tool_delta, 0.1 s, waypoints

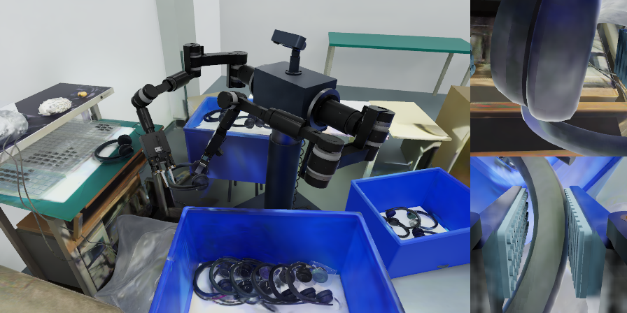R -258 709 857, 37 73 -57, -80 -7 -60, 18. L -149 718 973, -48 88 2, -14 -5 -99, 70. Camera 775, 0 56 83, 100 0 0

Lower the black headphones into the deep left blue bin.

R500500500500500500482 L500500504500500501460
